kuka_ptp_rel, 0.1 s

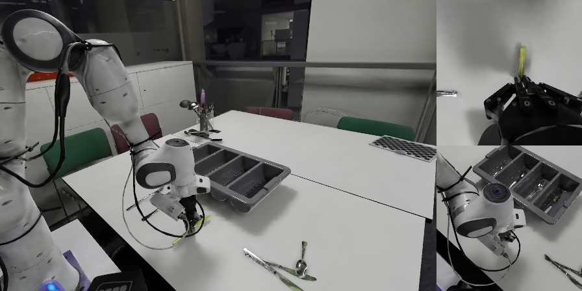R joints -5 18 -8 -150 14 167 -27, 402 -123 27, -1 0 -100, -2 100 0, 13. Camera 35 -645 639, 66 63 -42, 67 -74 -6

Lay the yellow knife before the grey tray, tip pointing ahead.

PTP_REL {A1 -0.28, A2 0.44, A3 0.30, A4 0.15, A5 0.20, A6 0.31, A7 -0.19}
GRIP(0.0)
